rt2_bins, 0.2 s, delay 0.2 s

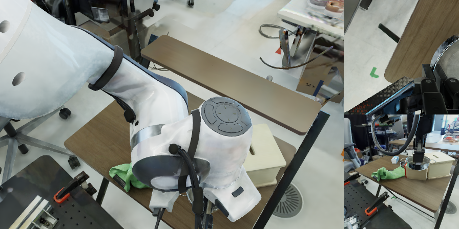R 471 -201 160, 2 3 -100, 83 56 4, 7. Camera 224 -341 805, 47 46 -76, 70 -72 0

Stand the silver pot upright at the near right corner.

0 128 129 99 128 127 128 255
